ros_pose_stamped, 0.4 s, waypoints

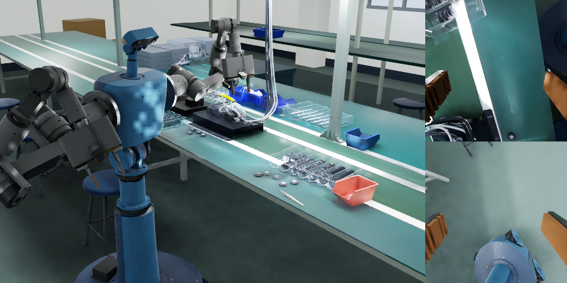R 318 -485 303, 49 3 -87, -54 -77 -33, 68. L 251 488 318, 20 -9 -98, -63 -78 -6, 68. Base. Camera 1088 -1351 815, -44 83 -34, 88 47 0
right_pose: {position: {x: 0.3181, y: -0.4852, z: 0.3026}, orientation: {x: -0.911, y: 0.324, z: -0.236, w: 0.098}}
right_gripper: {position: 0.0680}
left_pose: {position: {x: 0.2508, y: 0.4880, z: 0.3183}, orientation: {x: 0.936, y: -0.333, z: 0.111, w: 0.008}}
left_gripper: {position: 0.0680}
base: {forward: 0.0000, left: 0.0000, turn_left: 0.000}

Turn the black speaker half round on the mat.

right_pose: {position: {x: 0.3181, y: -0.4850, z: 0.3029}, orientation: {x: -0.911, y: 0.324, z: -0.236, w: 0.098}}
left_pose: {position: {x: 0.2508, y: 0.4881, z: 0.3184}, orientation: {x: 0.936, y: -0.333, z: 0.111, w: 0.008}}
base: {forward: 0.0083, left: -0.0176, turn_left: -0.016}
